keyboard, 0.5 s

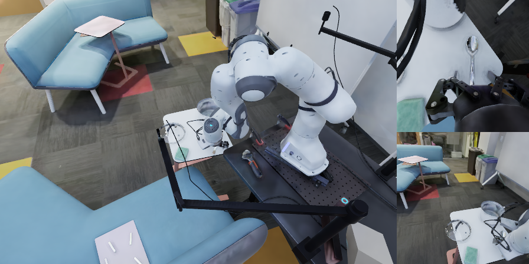R 100 1044 825, 13 91 39, 95 0 -31, 85. Camera 1057, 0 75 67, 100 0 0

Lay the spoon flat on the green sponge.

> x1
